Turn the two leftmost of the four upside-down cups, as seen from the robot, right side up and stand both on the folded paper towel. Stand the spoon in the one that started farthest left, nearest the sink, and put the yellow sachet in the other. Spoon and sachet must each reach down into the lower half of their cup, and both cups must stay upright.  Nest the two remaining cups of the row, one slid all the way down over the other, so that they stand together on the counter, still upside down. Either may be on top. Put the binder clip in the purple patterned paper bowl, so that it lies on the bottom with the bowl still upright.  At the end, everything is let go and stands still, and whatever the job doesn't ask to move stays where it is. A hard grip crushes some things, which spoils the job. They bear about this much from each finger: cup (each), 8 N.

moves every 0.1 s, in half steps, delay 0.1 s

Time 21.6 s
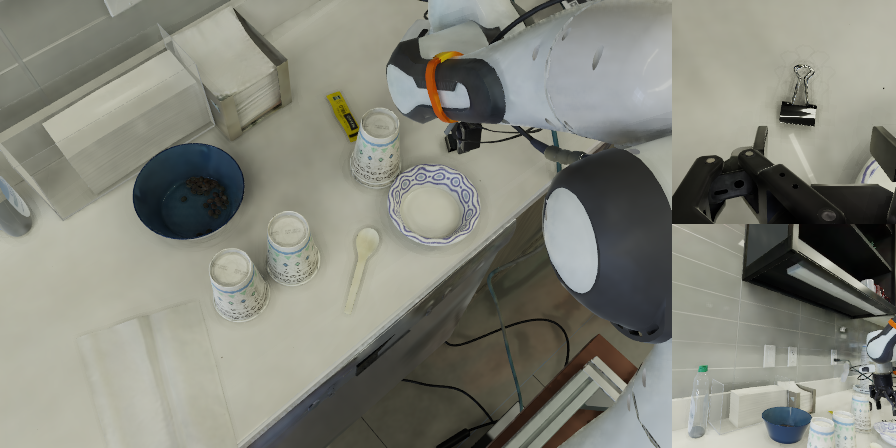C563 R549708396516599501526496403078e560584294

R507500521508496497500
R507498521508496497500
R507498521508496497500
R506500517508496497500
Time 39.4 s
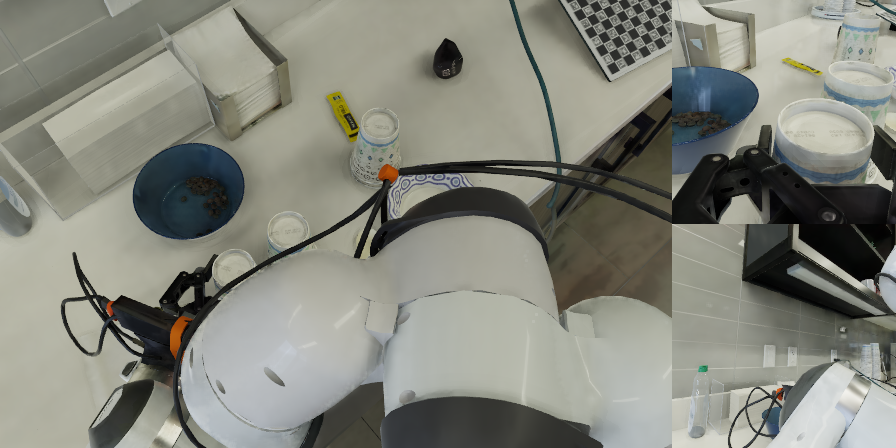C563 R466699333535521591593496465073e520594276

R483548510503496508500
R481542511503496508500
R479538511501496508500
R479538511501496508500
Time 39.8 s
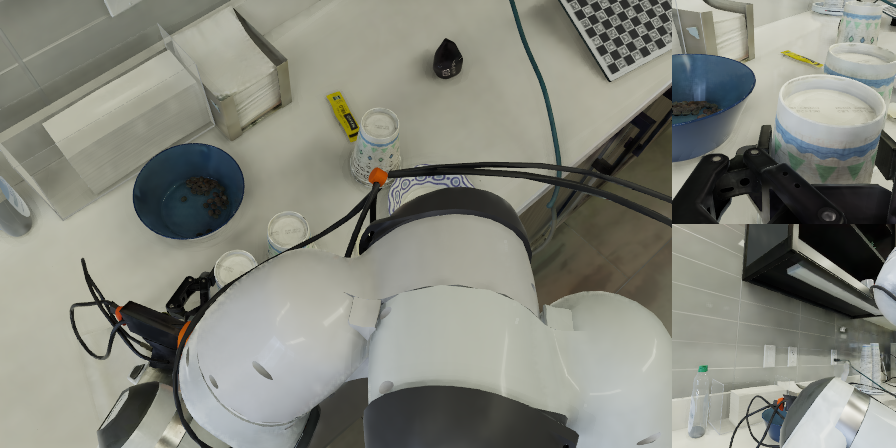C563 R466703333535521591593497465073e518596277

R479534511501496508500
R479534509503496506500
R479534509503496506500
R479532509503496508500
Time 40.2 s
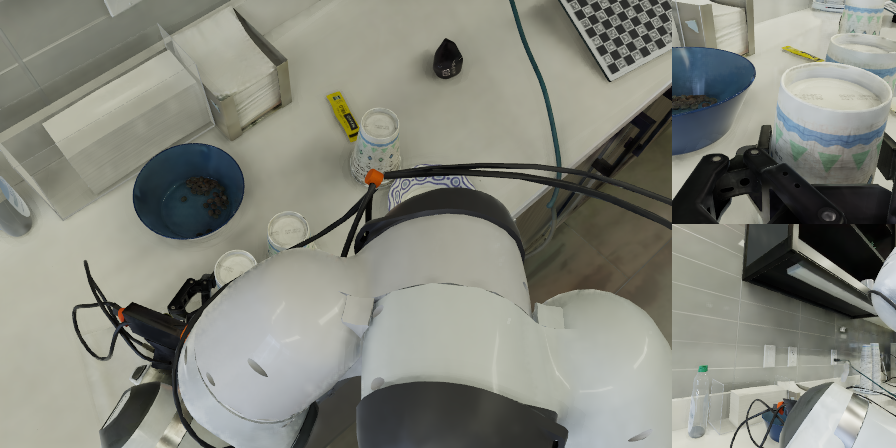C563 R466705333535522591594496465073e517597278

R479526509503496508500
R479522511503496508500
R481520511503496508500
R481518511503496508500
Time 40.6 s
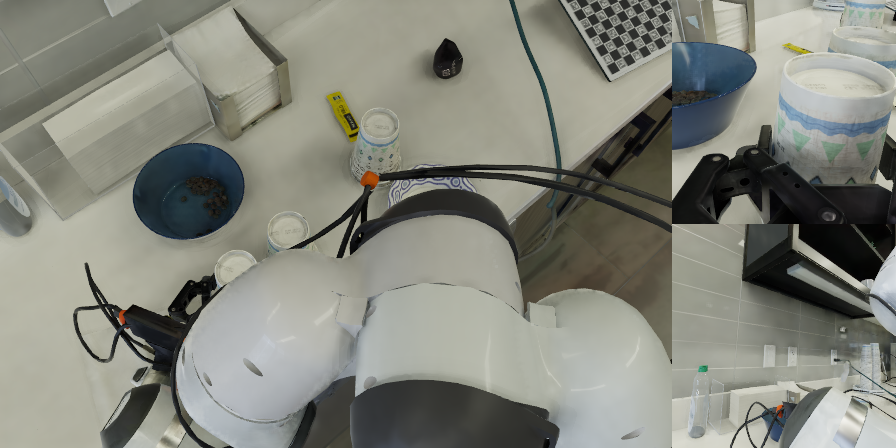C563 R466706333535522591594497465073e516598278

R481520509503498506500
R485518508
R489516506
R492510503
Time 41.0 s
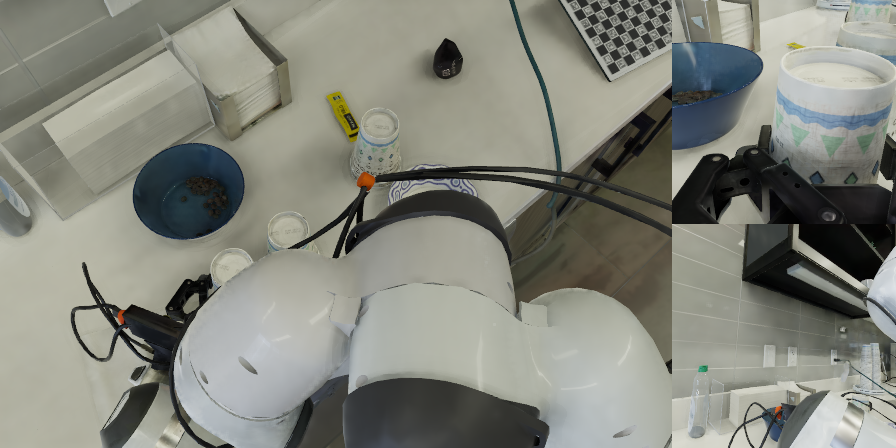C563 R464707334534521592594499466073e516599279

R494510501
R498508498
R498508498
R498508498
R498508498
R498508498
R498508498
R498506498
R498506498
R498506498
R498506498
R498506498
R498486498
R498466498
R497442490
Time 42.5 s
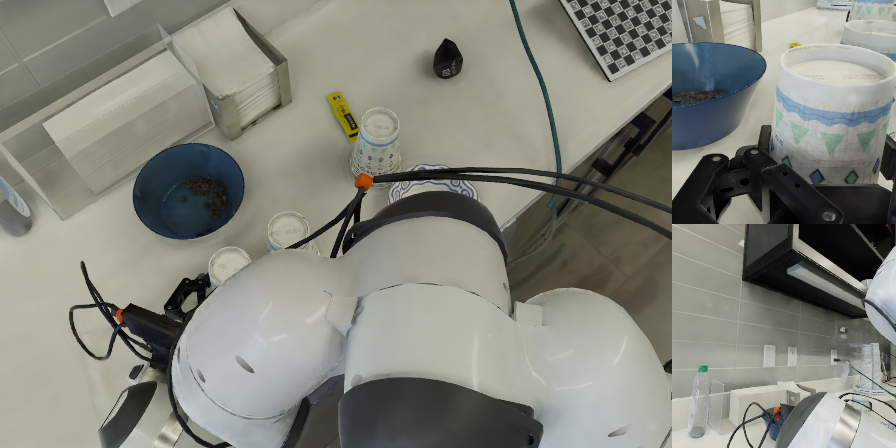C563 R463707334534521592594500466073e516599278

R495416480
R495400464
R497392452
R508410458
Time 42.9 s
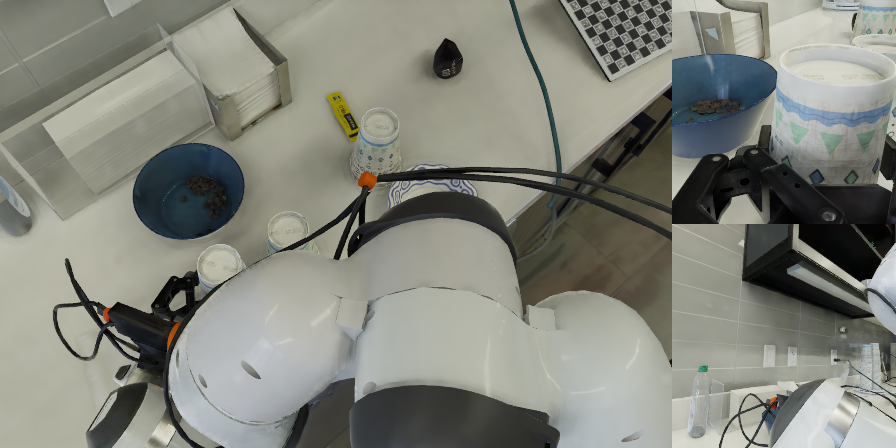C563 R459700332531522592594503467073e517597277

R520432471499502492500
R528452484501504492500
R533464491501504490500
R535468493501506490500
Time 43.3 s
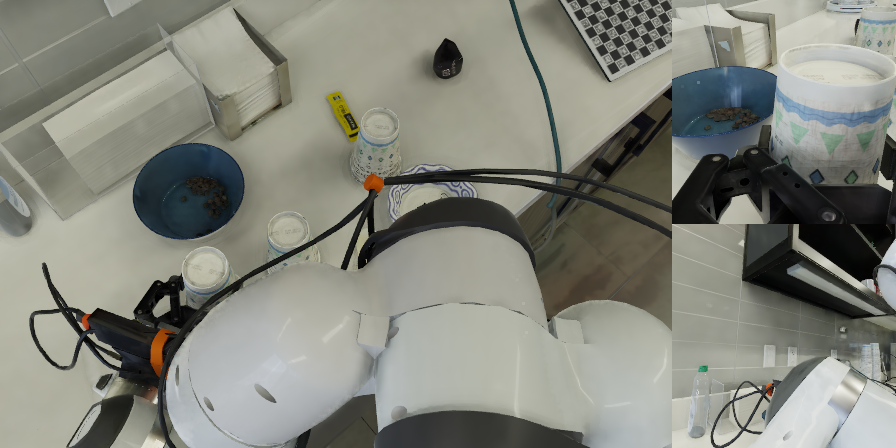C563 R457696329530523593595504468073e520594274

R535468493501506490500
R529470494501504492500
R519474493
R512484496
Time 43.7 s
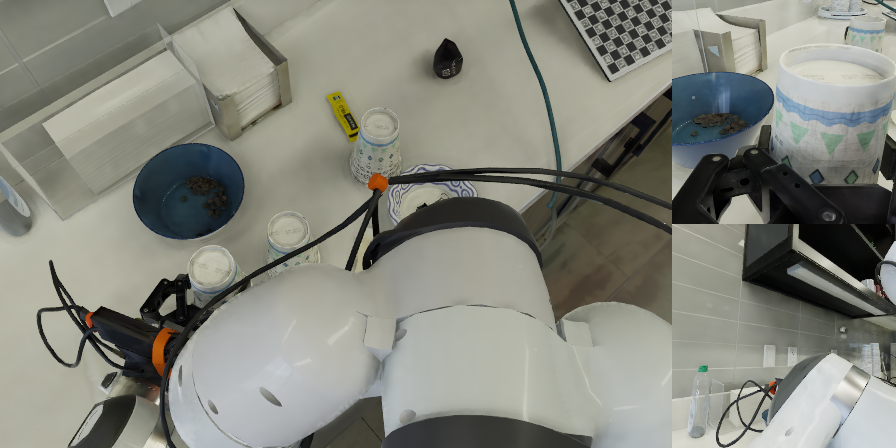C563 R461692328533521592594500466073e521592273

R506492497
hold
R500506502
R499508504
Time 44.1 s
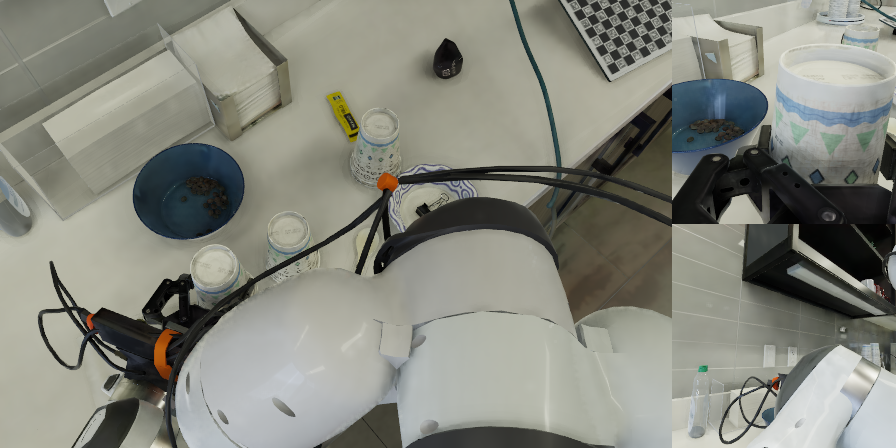C563 R462691328533521592594499466073e522591272

R497506505
R496506503
R494506501
R494506499
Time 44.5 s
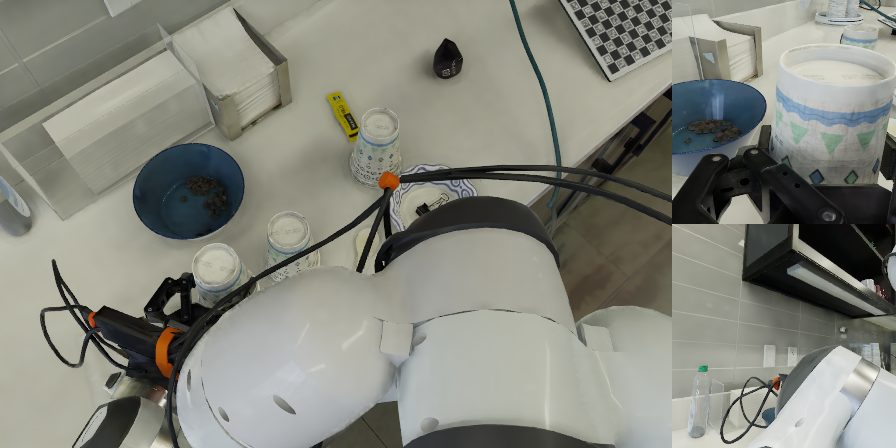C563 R462691328534521592594499466073e522591272

R494506499
R494506501
R494506501
R494504503
R494504503
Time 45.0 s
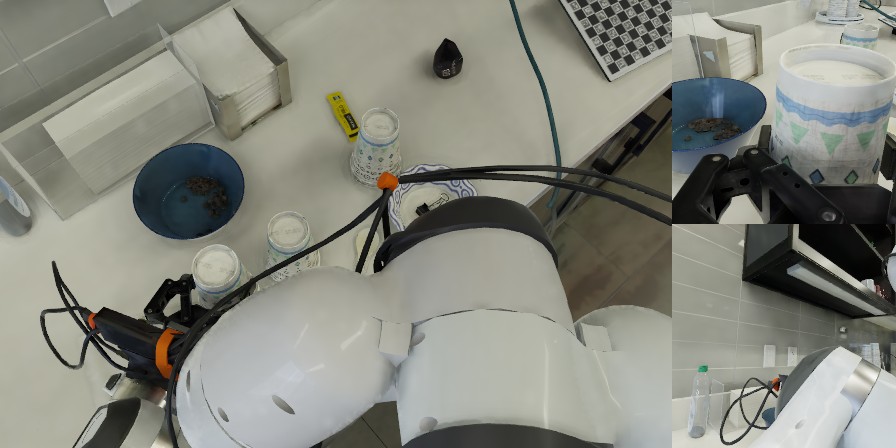C563 R462692328534521592594499466073e522591273

R494502503
R496500503
hold
hold
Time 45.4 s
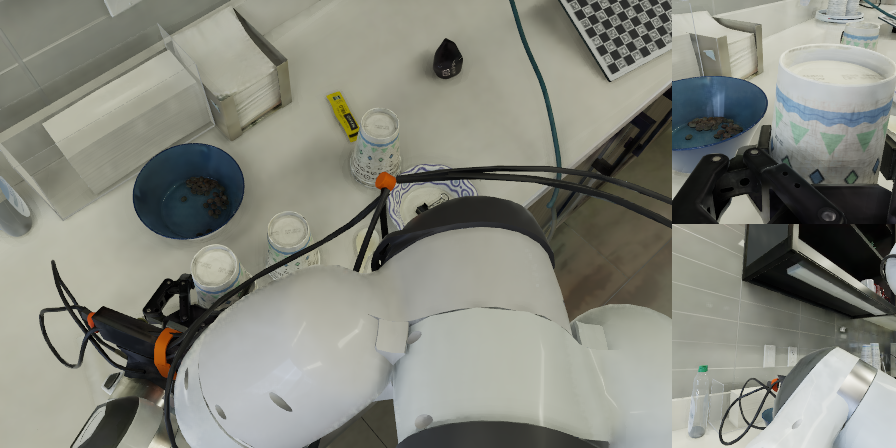C563 R461692328534521592594499466073e522592273

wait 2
R498500500516508544500
R498500500530518587500
R498500500542526619500
R498500500549530635500
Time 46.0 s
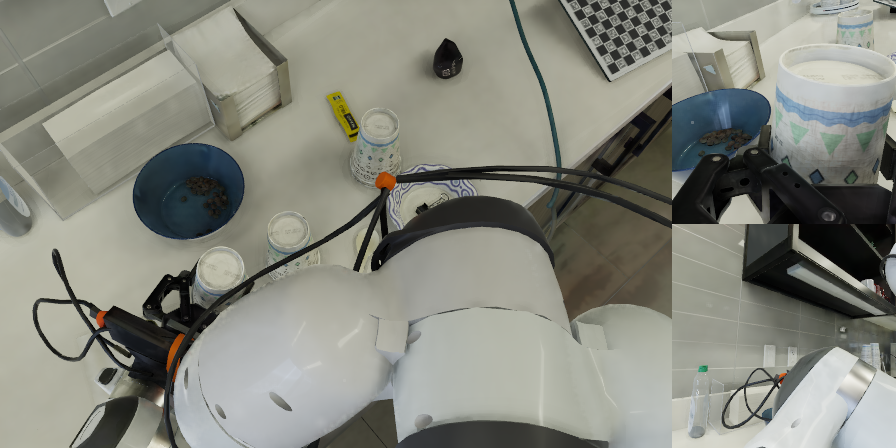C563 R461692328534522591582540460073e522592273

R498498502549530637500
R498496500538522602500
R498494498538522604500
R498494498544524615500
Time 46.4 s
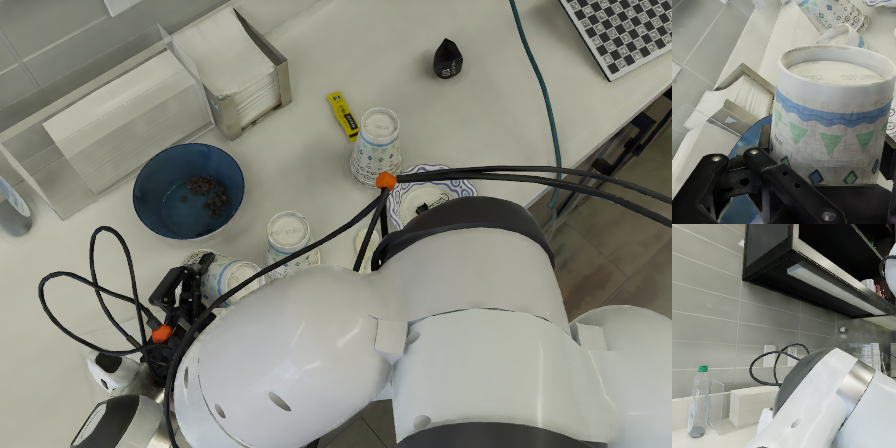C563 R461692328535522591546581463073e522592272

R498494498548526631500
R498492498551528634500
R500490498538520602500
R500490498538520604500
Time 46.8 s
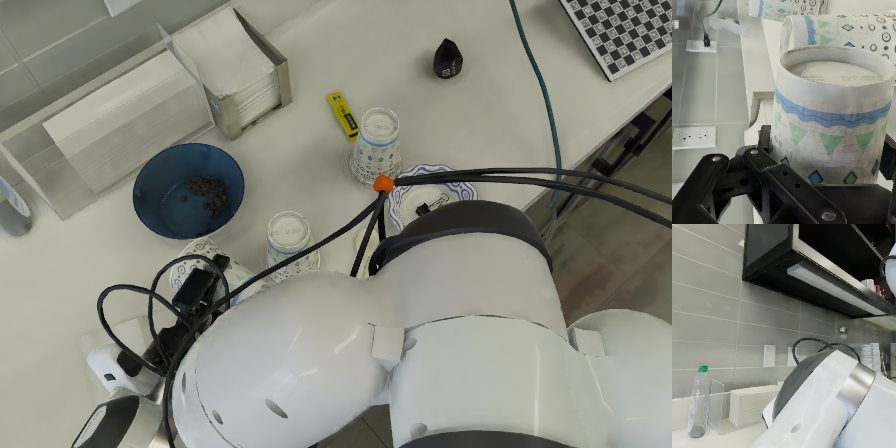C563 R461693328535522591478596485073e521592272

R494496487526502585500
R489502475518486572500
R489502463512470557500
R494500456509462549500
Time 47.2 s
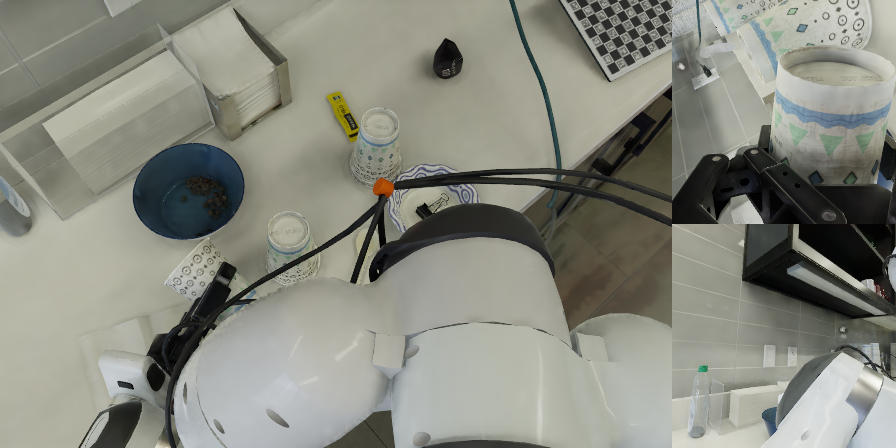C563 R457695326525525594447584492073e523590270

R497492450506460546500
R499486446504458544500
R498480444502458544500
R498476442502460544500
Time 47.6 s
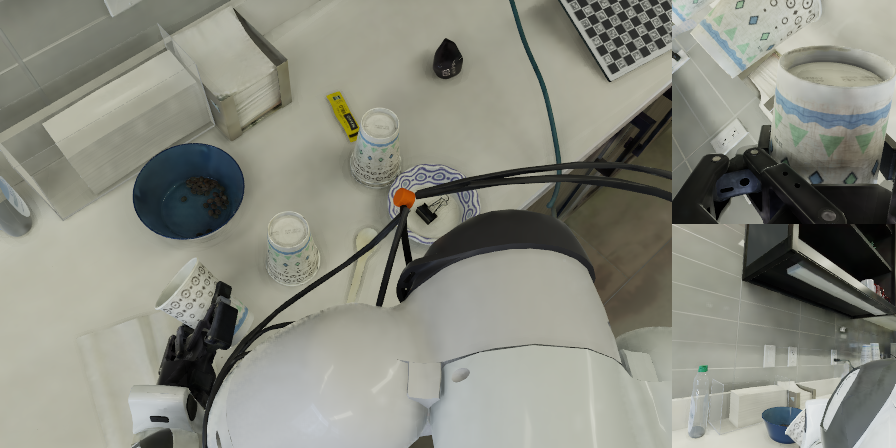C563 R453696319498526597429568481073e529585265

R498476440502460544500
R495476436502460544500
R493478432500462546500
R490480429498462547500
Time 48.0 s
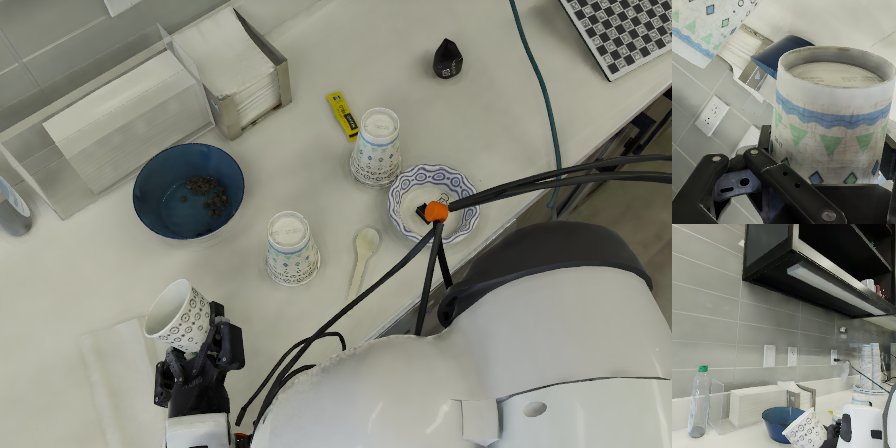C563 R449694310475522594420550467073e534582261

R488482423498462547500
R483484418498462547500
R480486412498466545500
R477486408502468544500
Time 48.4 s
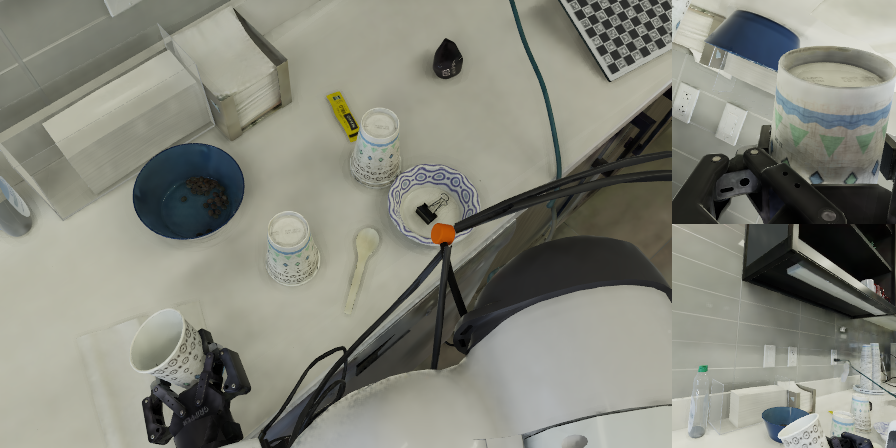C563 R444693298455516588417530452073e535581259

R486486427503476534500
R482496426506482531500
R480502424506484531500
R481506436507488525500
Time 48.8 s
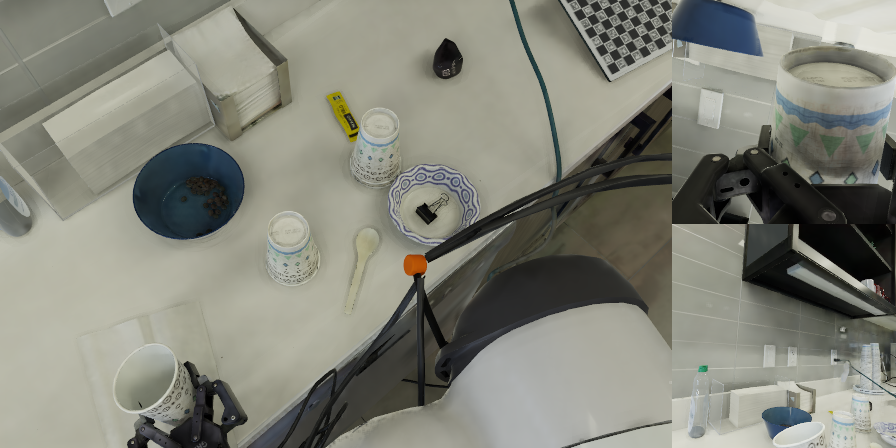C563 R441692287445507583418516445073e531583257

R483522448507490519500
R485530464506494513500
R489540479505496509500
R492546489505498505500
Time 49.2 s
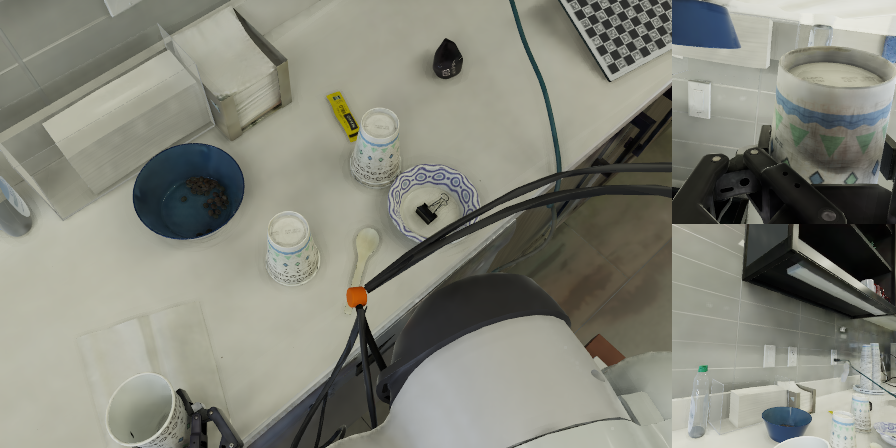C563 R440695281442502582419511442073e524587257

R495542495
R496538499e452538519
R505530495e462532517
R513526494
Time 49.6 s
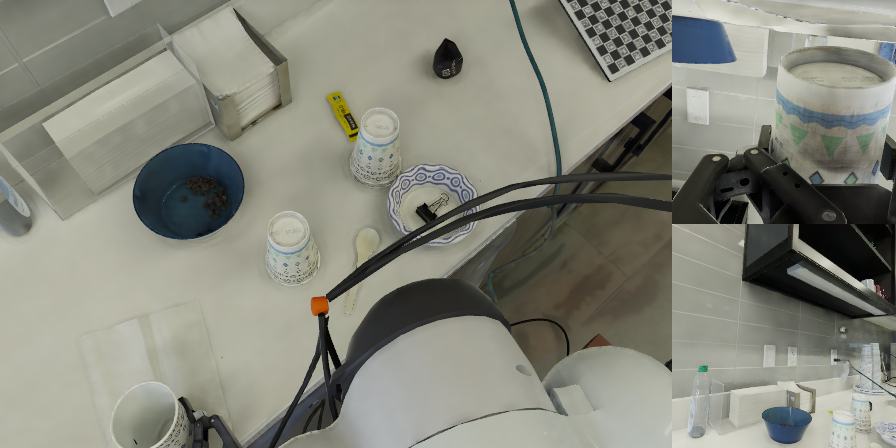C563 R440702281442501581419511442073e517593258

R523526493
R527524492
R527526492493500495500
R527528492485500490500e515490522
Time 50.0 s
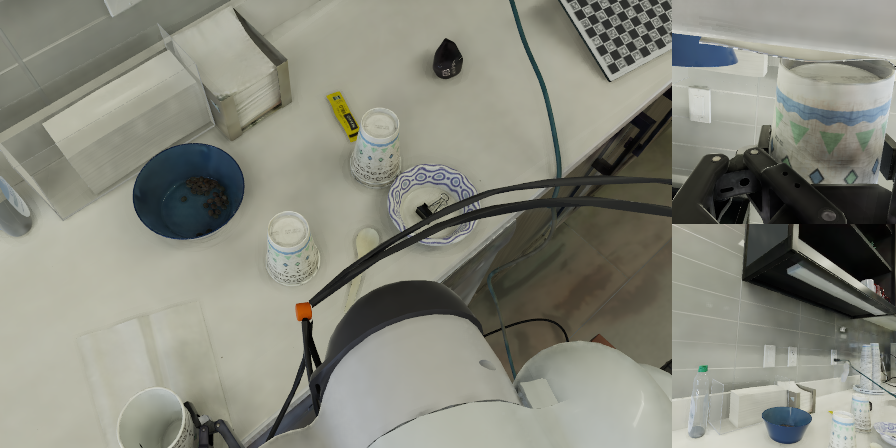C563 R441703280442499581419510442073e515594260

R529528494474500485500e540470525
R530530496465502481500
R529514502465502479500
R529496502467502480500
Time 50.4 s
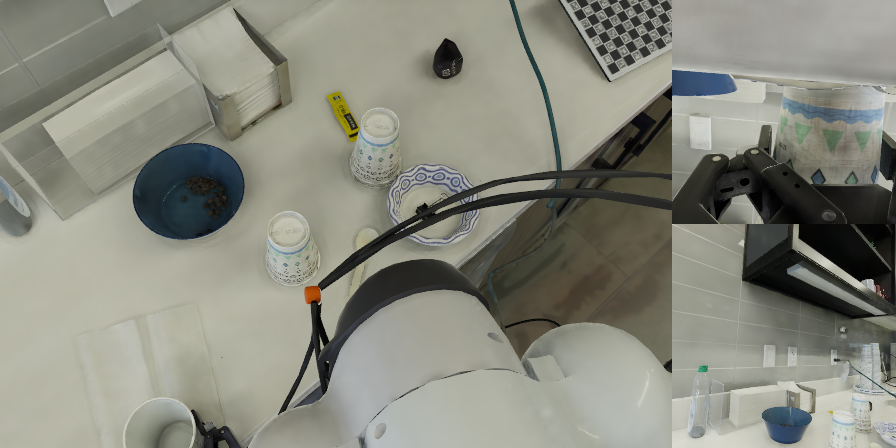C563 R442709278443519580419504442073e520591263

R528486500469500480500
R532482500471500478500
R531470502479498483500
R529460504490498487500
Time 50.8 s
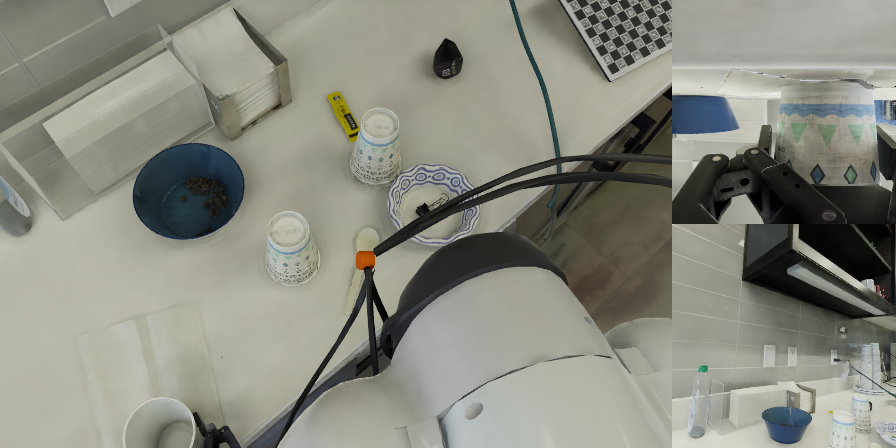C563 R442709277446536576419500442073e530584262

R529448506499498492500
R529442504503498492500
R521440519503500494500
R513438537505502493500
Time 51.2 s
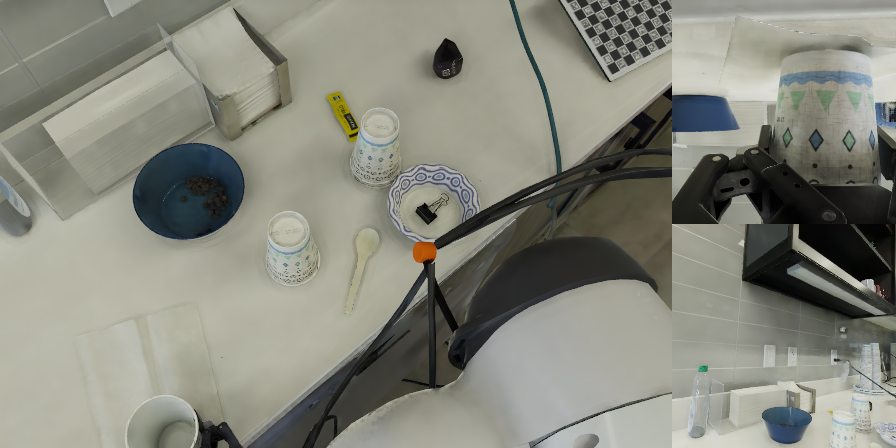C563 R442702278446538575419500441073e539580259

R502450562505504493500
R495464581505506493500
R494478577503506494500
R483490581501504494500
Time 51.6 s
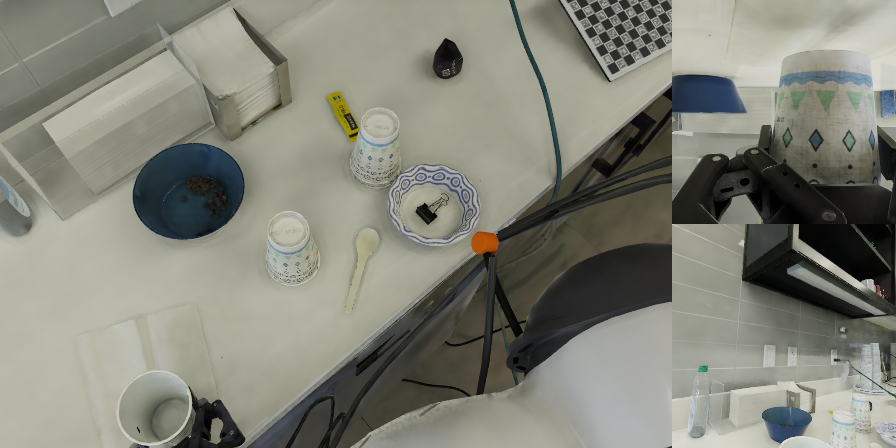C563 R441697287449537578417500445073e543578258

R475496582501502494500
R473500572501500492500
R472512574501500492500
R470522573499500492500
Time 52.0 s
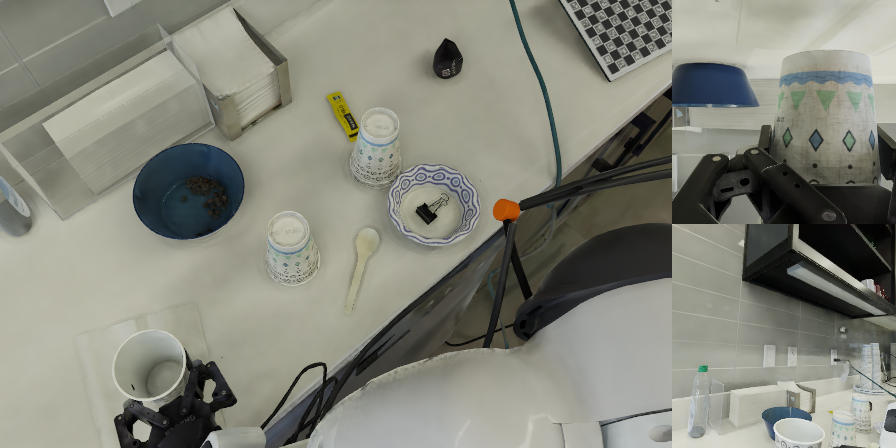C563 R438695298451536579415500447073e542578261

R471526567499500492500
R476534558499500492500
R478538545499500492500
R483538535499498492500
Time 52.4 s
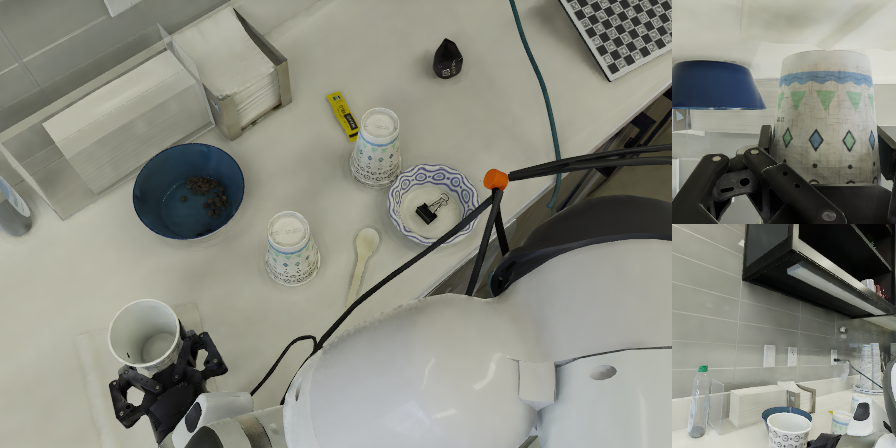C563 R434699308453537580414500449073e538581267

R487532526501498494500
R493528519501498494500
R496524513503498494500
R497522510503498495500
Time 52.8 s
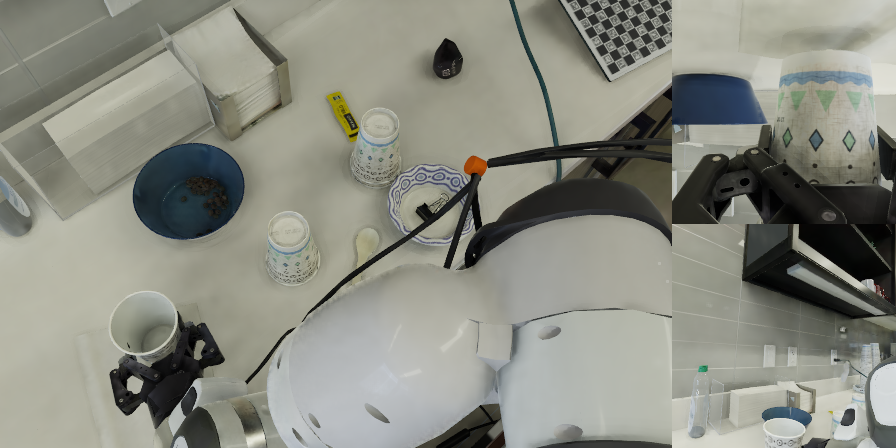C563 R433703311453538580414501449073e535583271

R499520510503498495500e485514526
R501520510504498497500e487514526
R503522508
R501516504
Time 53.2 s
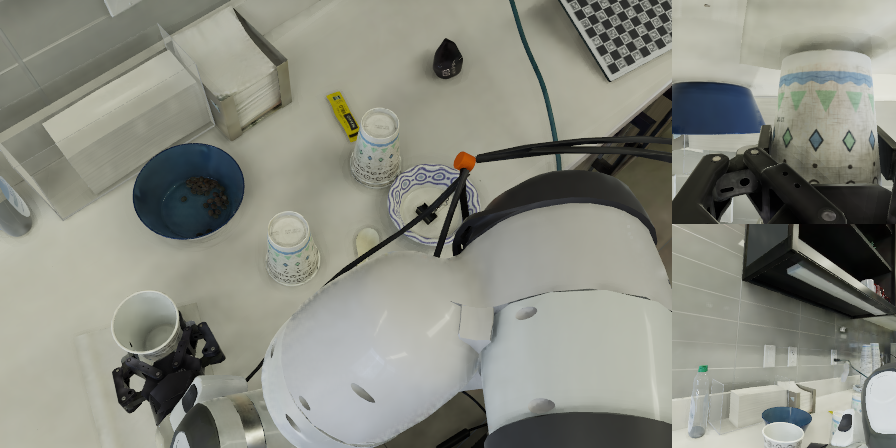C563 R434706312454539580414502449073e534584274

R500510500
hold
hold
hold
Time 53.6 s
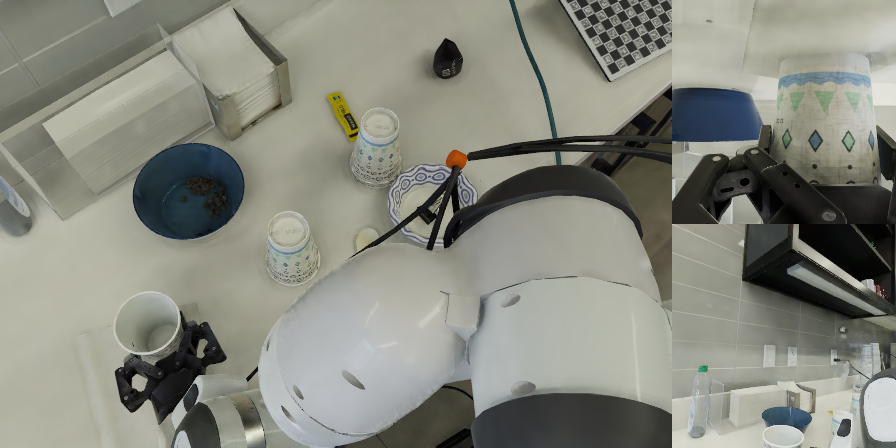C563 R433706312453538580414502449073e533585275

hold
hold
R504502501
R504500499
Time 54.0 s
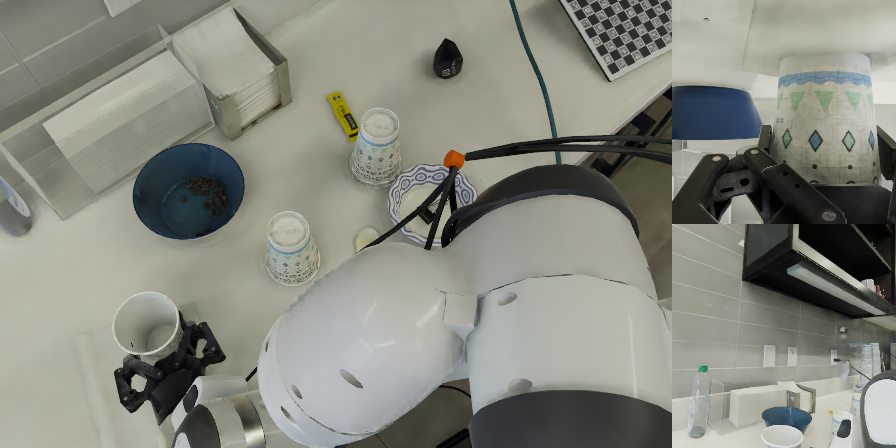C563 R433706312453538580414502448073e532585275

hold
hold
hold
R504500499
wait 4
R500498502502500500511
R500498502502500500511
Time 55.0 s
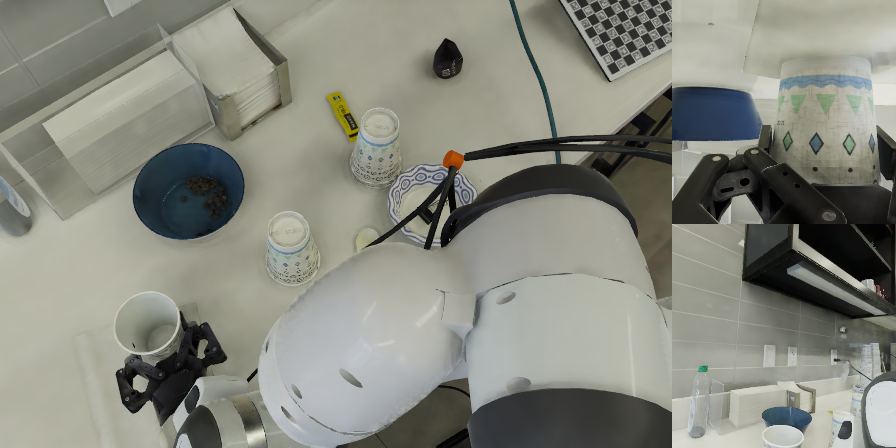C563 R433707312453538580414503448075e532585275

R500498500500500500508
hold
R513496474
R527494450
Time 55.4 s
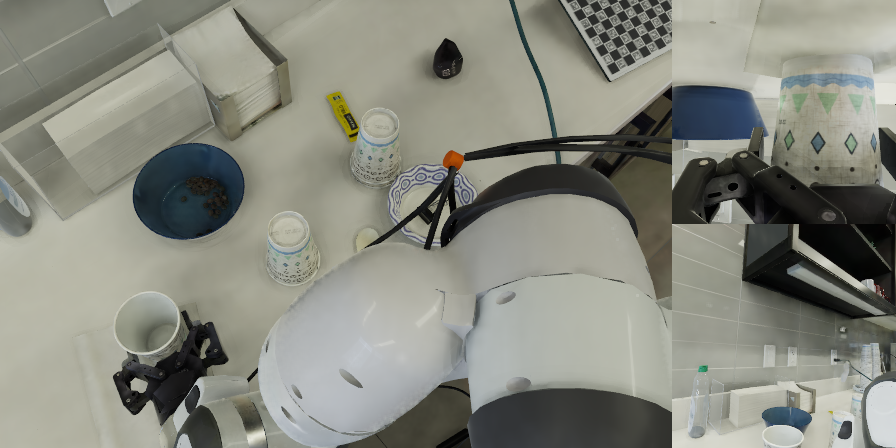C563 R434707311453538580415503448083e533585274

R541482430
R554466422
R553456426
R550428439
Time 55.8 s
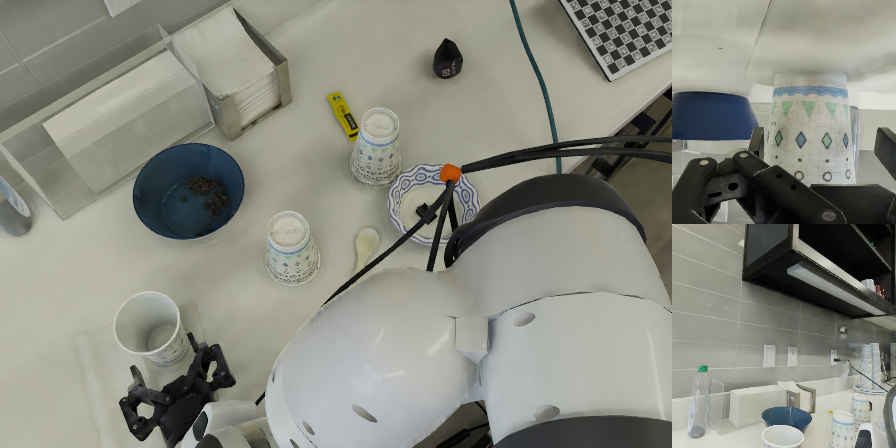C563 R439705300452539579415504447083e537582268

R545408447
R534422467524486466500
R521442479545466427500
R515468490559452397500
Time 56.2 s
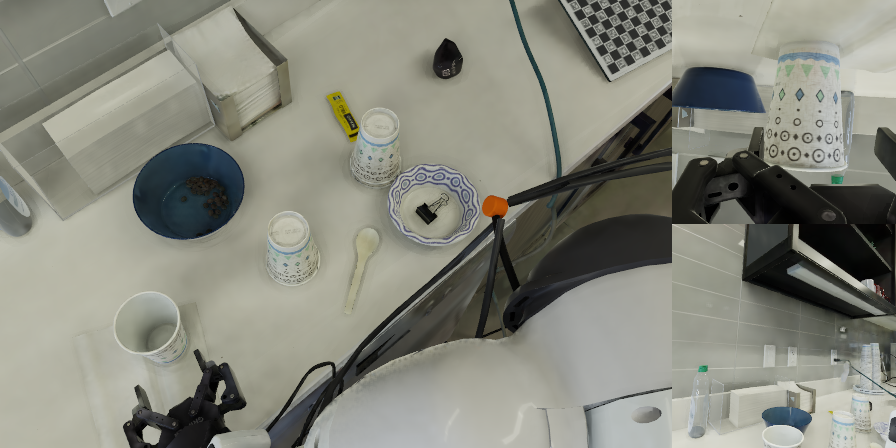C563 R442696295452536580420519444083e543578260

R509488495565448382500
R507498495564448378500
R504500497548462407500
R504500497550462404500
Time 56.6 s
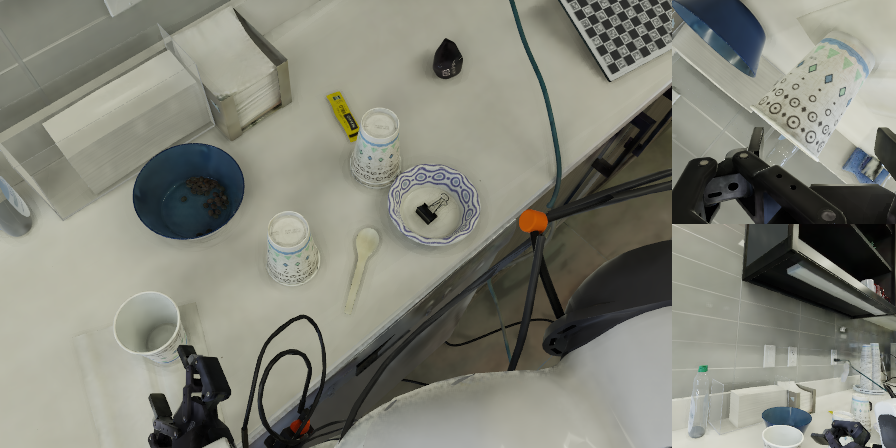C563 R443694295452535580465576446083e547577257

R502500498554458396500
R501500496559452387500
R501500496543464413500
R499500496546462409500
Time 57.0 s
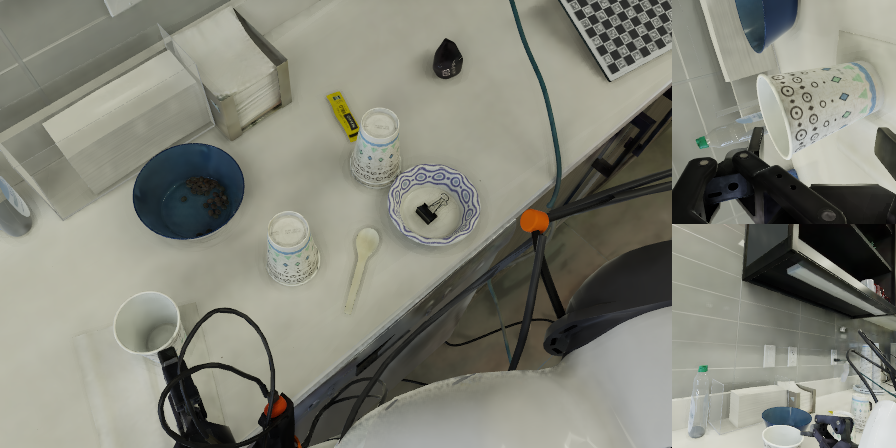C563 R444695295452535580518594470083e547577257

R499498496553458400500
R499498496559452387500
R499498496543464413500
R497498496546462409500
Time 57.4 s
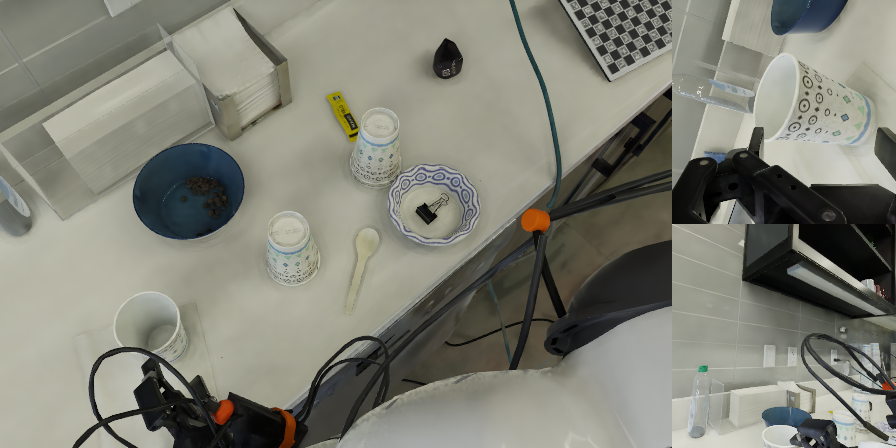C563 R444695295452535580564577504083e547577256

R512476515535476429500
R527456535527486444500
R540448555519502459500
R550444568516510468500
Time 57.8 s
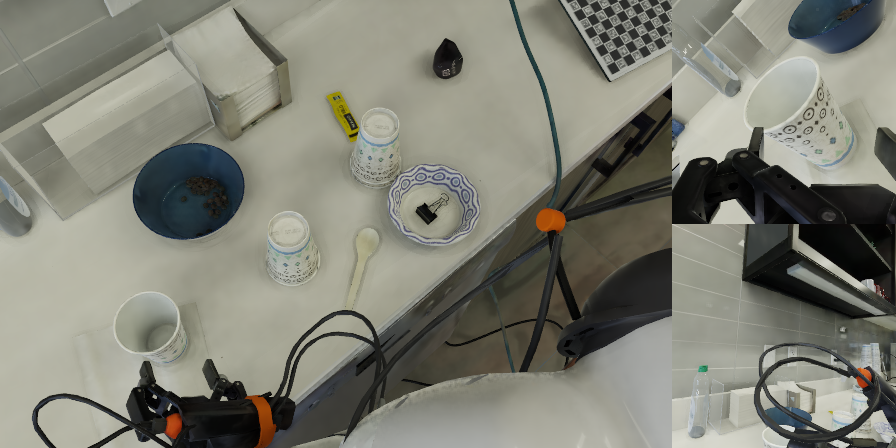C563 R446692299456535583581555520083e550576255

R552452570514516472500
R556468569512518472500
R558480573512520470500
R556488569510522472500
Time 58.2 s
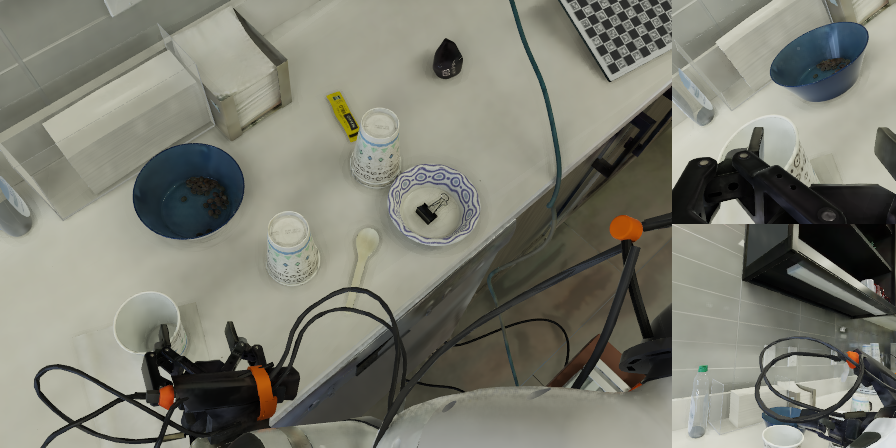C563 R455686312469532590590539517083e554575251

R562494568512524470500
R566498568512524470500
R560502558508522473500
R562508556508524471500
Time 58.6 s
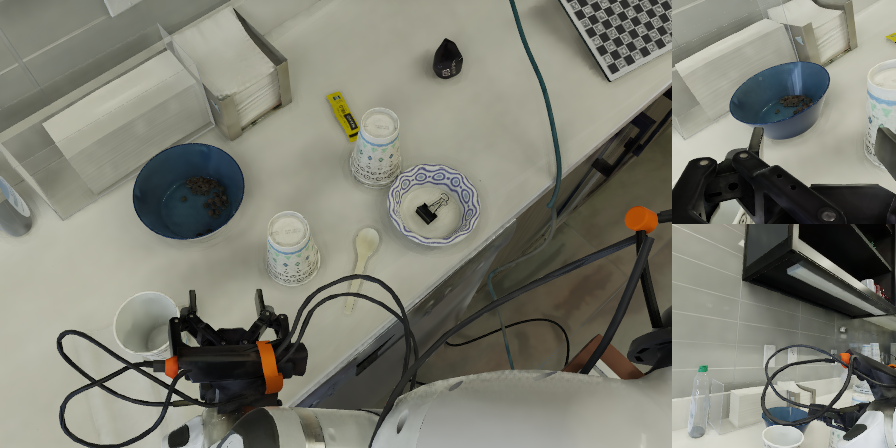C563 R464685321481528594596527512083e554575252

R561510550506524471500
R557510545504524471500
R541512531501518480500
R532510528500516482500
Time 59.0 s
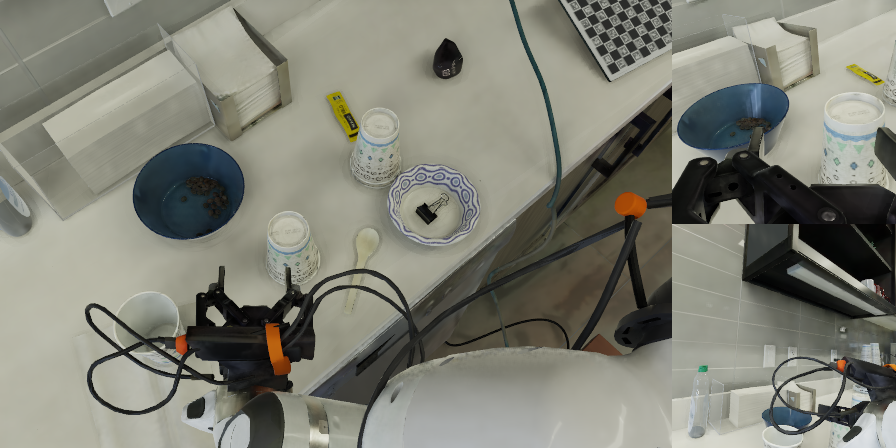C563 R473685328493524597599514504083e553575255

R526510525498516484500
R525508523498516484500
R521508521498514488500
R515508518497514490500
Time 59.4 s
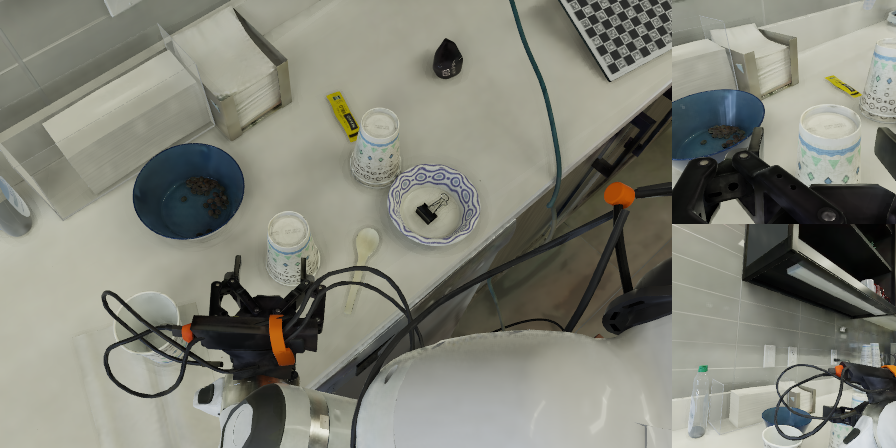C563 R477685332499521598600507499083e551576257

R510508517497512490500
R510508515497512490500
R508508515495512493500
R506508515495512493500
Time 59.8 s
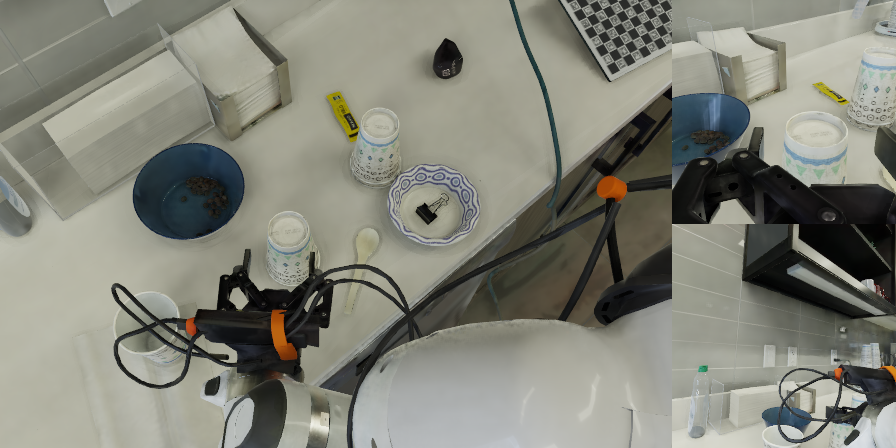C563 R481685334503520598600502496083e550576258

R502508512495512495500
R497508508494510497500
R495508505494508499500
R492508503494508499500
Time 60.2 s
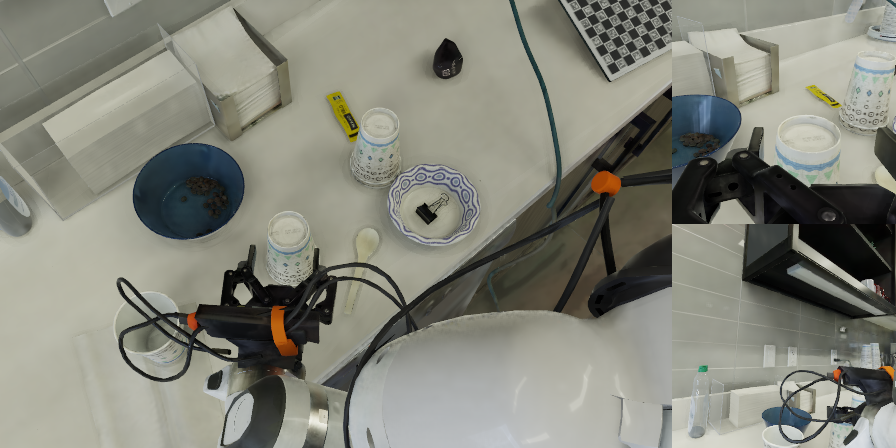C563 R481685335505519598600501495083e550576259

R494506503494508499500
R492506503494508499500
R492506501494506499500
R494506501
